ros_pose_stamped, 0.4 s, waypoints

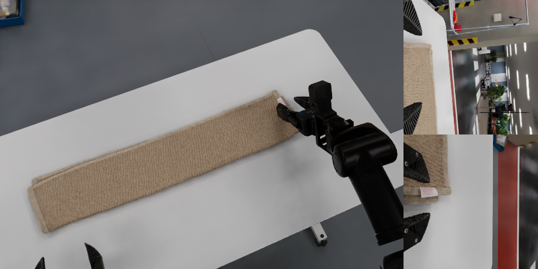R 624 -415 34, 81 0 -59, 0 -100 0, 47. L 442 289 120, 99 -3 -10, -4 -100 -6, 95. Camera 158 55 1064, 41 -16 -90, -38 -93 0
right_pose: {position: {x: 0.6244, y: -0.4153, z: 0.0340}, orientation: {x: 0.890, y: -0.002, z: 0.455, w: 0.001}}
right_gripper: {position: 0.0471}
left_pose: {position: {x: 0.4417, y: 0.2892, z: 0.1197}, orientation: {x: -0.740, y: 0.037, z: -0.672, w: 0.010}}
left_gripper: {position: 0.0946}

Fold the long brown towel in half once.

right_pose: {position: {x: 0.6296, y: -0.4132, z: 0.0234}, orientation: {x: 0.890, y: -0.001, z: 0.456, w: 0.001}}
right_gripper: {position: 0.0413}
